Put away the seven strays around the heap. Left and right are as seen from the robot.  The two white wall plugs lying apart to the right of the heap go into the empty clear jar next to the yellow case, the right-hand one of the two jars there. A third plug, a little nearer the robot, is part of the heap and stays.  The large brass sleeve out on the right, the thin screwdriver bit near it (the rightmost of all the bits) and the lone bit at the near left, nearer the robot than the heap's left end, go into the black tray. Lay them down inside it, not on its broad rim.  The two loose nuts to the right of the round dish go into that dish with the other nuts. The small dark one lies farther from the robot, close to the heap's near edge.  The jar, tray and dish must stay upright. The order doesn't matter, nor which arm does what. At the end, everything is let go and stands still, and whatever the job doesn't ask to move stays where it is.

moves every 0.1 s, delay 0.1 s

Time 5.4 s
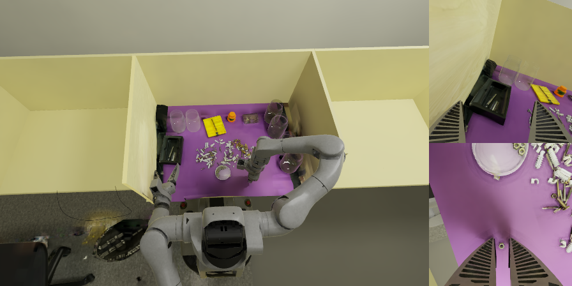C563 R555835362499600499528501596024e616710342 L438800367494540591594471519119e463754206

R500502501500500500490
R500503501500500500490e497494503
R500502500e497494502
R498499502
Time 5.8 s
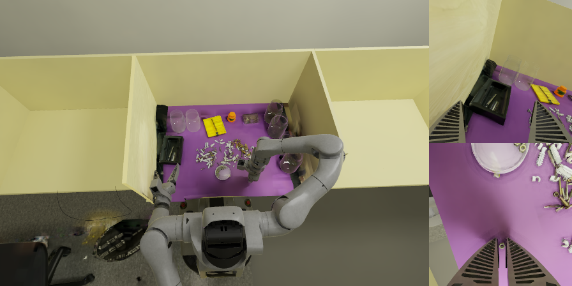C563 R555836362499600499528501596013e616709342 L438800367494540591594471519119e463754206

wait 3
R499501499
R499502500
hold
hold
